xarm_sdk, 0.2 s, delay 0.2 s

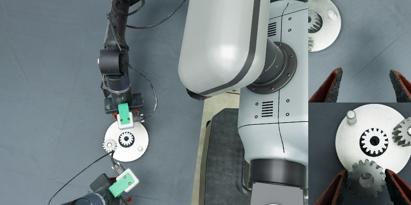R 312 10 69, -14 39 -91, 95 31 -1, 42. L 288 221 114, -29 -31 -90, -74 67 0, 55. Camera 197 242 991, 5 -30 -95, -99 -15 0
right.set_servo_cartesian([312.4, 9.9, 68.7, -179.1, -24.6, 107.5])
right.set_gripper_position(393)
left.set_servo_cartesian([287.6, 220.9, 113.8, 179.7, -25.3, -132.3])
left.set_gripper_position(513)

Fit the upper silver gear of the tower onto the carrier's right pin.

right.set_servo_cartesian([315.0, 5.2, 64.3, -179.7, -24.8, 107.5])
right.set_gripper_position(276)
left.set_servo_cartesian([287.7, 220.8, 113.7, 179.7, -25.3, -132.3])
